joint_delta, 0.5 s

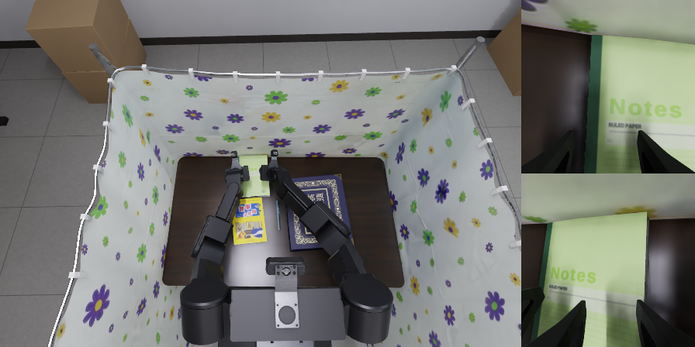R joints -41 1 49 -60 -56 -30 41, 578 41 57, 53 38 -76, 12 -92 -37, 39. L joints 32 -9 -27 68 26 26 -60, 575 157 46, 52 -5 -85, 8 -99 11, 50. Camera 26 51 1289, 40 1 -92, -1 -100 -1

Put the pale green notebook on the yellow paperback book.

R513492500558493527476499 L492513494451497495541501
